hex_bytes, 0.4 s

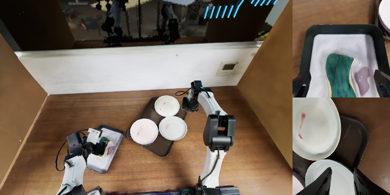R 247 774 556, -18 95 26, 94 24 -22, 31. L -272 790 340, 22 71 67, 95 -1 -31, 86. Camera 889, -1 76 65, 100 1 0

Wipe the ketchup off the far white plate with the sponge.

8B77FC92E7D67268A1AFA7F07F38038117ED80214D
